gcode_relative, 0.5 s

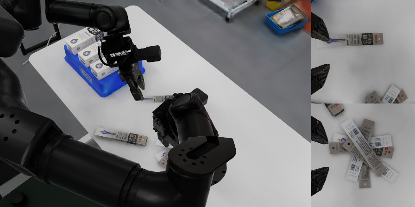R 361 -278 113, 10 0 -100, -1 -100 0, 46. L 466 -19 78, 20 -22 -95, -72 -69 1, 46. Camera -43 -610 1064, 42 43 -80, 72 -69 1

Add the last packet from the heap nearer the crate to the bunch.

T1 G91 G1 X0.0 Y0.0 Z0.0 A0.0 B0.0 C0.0 S46.1
T2 G91 G1 X23.2 Y8.4 Z3.0 A-0.2 B-0.8 C1.7 S45.8
